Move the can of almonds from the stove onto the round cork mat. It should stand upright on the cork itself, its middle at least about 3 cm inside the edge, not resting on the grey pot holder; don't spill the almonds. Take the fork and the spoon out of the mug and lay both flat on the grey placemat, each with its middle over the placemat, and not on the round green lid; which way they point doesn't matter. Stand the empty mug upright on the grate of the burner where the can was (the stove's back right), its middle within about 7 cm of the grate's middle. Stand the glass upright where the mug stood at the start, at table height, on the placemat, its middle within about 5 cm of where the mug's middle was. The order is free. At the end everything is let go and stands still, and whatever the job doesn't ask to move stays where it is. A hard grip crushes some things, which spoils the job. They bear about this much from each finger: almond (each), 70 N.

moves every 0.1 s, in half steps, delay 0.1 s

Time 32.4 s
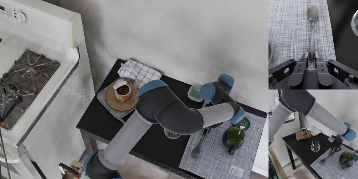C557 R591898449476584452410500545013

R499512497
R499512497
R499512497
R499512497
R499512497
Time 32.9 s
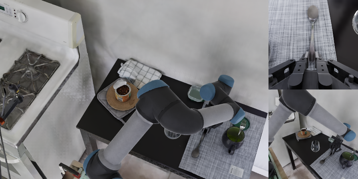C557 R591900450476584452410500545013

R499512497
R499512497
R500500500
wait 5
R500498500500500500529
R500498500500500500529
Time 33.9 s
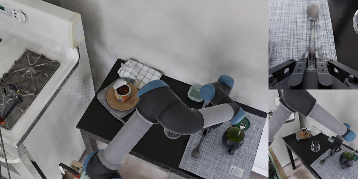C557 R591900450476584452410499545013

R500498500500500500529
R500498500500500500529
R501474503500500500522
R502450505500500500508
R494414489
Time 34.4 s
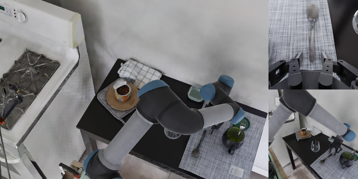C557 R591899449475584452411499545042

R488384473
R478364454
R472354438
R468356432
R467360430
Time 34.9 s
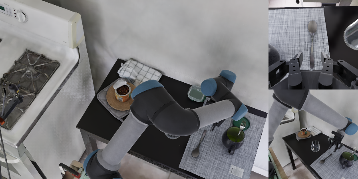C557 R589883445475584452411499545042

R473396445
R481430462
R489460476
R495478487
R497488492
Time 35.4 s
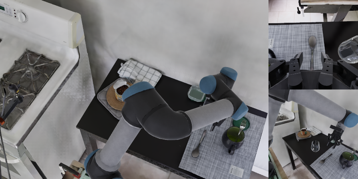C557 R585869438475584452411499545042

R498494495
hold
hold
hold
hold
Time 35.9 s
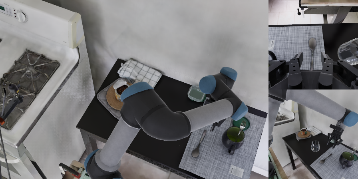C557 R585868438476584452410500545042

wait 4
R504504502503500499500
R511506505508502497500
R521512507517506492500
R535516510525510487500
R550518515536512481500
R567516517545514476500
R583512520554514471500
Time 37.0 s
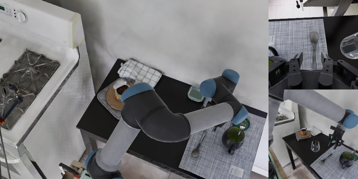C557 R590871439479591463412499548042

R595502521560514465500
R607490519565514458500
R613474515567512454500
R615458510567508450500
R614444503566506447500
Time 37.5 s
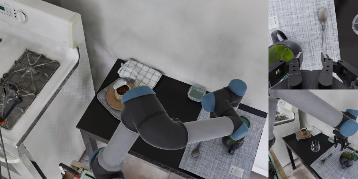C557 R605871442497600495416500554042

R607430498563502444500
R599420492556500444500
R586412486551498446500
R572412483543496449500
R556416480537496455500
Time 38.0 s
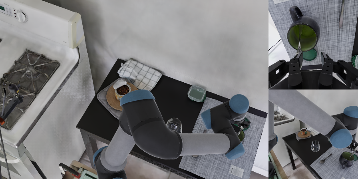C557 R620861442524594525417506556042

R542428483529496462500
R528444486521496472500
R517462490512498481500
R508476492507498488500
R504486495503500493500
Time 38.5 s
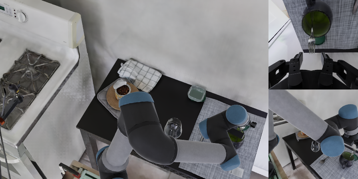C557 R626853440538585537418513556042

R501490498
R498494499
R498494499
R498496499
hold
